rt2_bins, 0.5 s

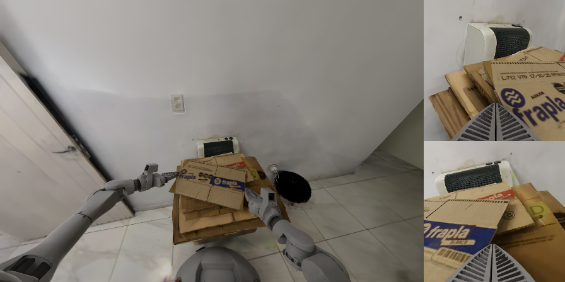R 455 -162 874, 86 20 -47, 12 -97 -19, 0. L 581 263 862, 66 -60 -45, -56 -79 23, 0. Base. Camera 51 23 1504, 81 2 -58, 1 -100 -1

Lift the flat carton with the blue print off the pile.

0 128 128 128 128 129 129 255 128 128 128 128 129 128 255 128 128 128
